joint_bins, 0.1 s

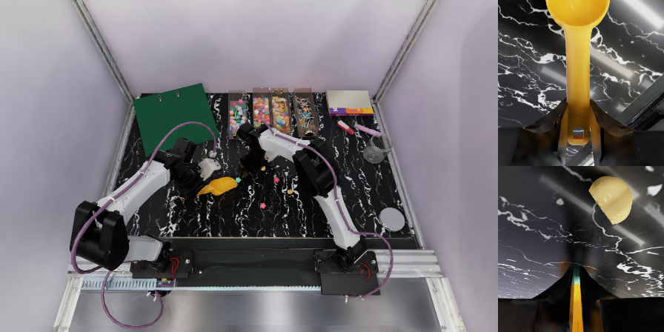R joints 39 135 105 -56 -9 91, 326 39 12, -3 18 -98, -79 -61 -8, 5. L joints -22 76 52 -52 11 35, 216 212 96, 16 -26 -95, -84 -54 0, 22. Camera -178 6 956, 50 1 -86, 1 -100 -1

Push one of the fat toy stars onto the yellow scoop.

123 126 132 121 126 123 16 131 125 130 124 130 130 0
